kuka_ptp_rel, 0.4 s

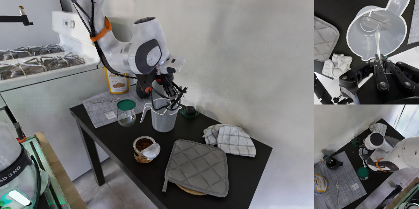R joints -14 12 5 -139 -23 174 41, 581 -72 150, 39 -8 -92, 45 88 11, 10. Camera 104 -442 507, 60 58 -54, 71 -70 3

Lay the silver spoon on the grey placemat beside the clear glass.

PTP_REL {A1 0.38, A2 -6.18, A3 1.05, A4 1.90, A5 8.58, A6 -7.95, A7 -6.94}
GRIP(0.3)
